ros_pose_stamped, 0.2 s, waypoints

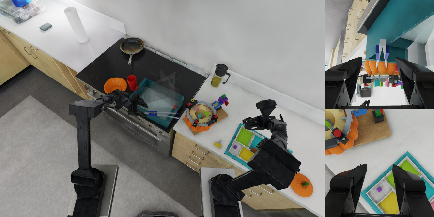R 340 -460 262, 60 15 -79, 25 -97 0, 41. L 440 98 135, -4 -66 -75, 100 -4 -2, 56. Camera -99 -23 1082, 51 2 -86, 5 -100 1
right_pose: {position: {x: 0.3399, y: -0.4600, z: 0.2616}, orientation: {x: -0.938, y: -0.117, z: -0.325, w: 0.042}}
right_gripper: {position: 0.0411}
left_pose: {position: {x: 0.4401, y: 0.0976, z: 0.1351}, orientation: {x: 0.673, y: 0.651, z: -0.260, w: 0.236}}
left_gripper: {position: 0.0559}

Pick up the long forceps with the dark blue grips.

right_pose: {position: {x: 0.3400, y: -0.4599, z: 0.2616}, orientation: {x: -0.938, y: -0.116, z: -0.325, w: 0.042}}
right_gripper: {position: 0.0398}
left_pose: {position: {x: 0.4455, y: 0.0856, z: 0.1411}, orientation: {x: 0.676, y: 0.644, z: -0.259, w: 0.247}}
left_gripper: {position: 0.0547}
